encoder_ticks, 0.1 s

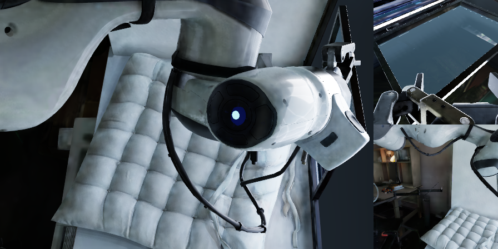R joints 7 42 -15 -78 63 160 -13, 889 -61 319, 75 17 -64, 37 69 62, 88. Camera 489 -296 920, 21 43 -88, 90 -43 0
2131,2528,1879,1165,2765,3863,1899,88

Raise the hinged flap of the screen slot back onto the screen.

2132,2534,1869,1174,2747,3850,1927,88
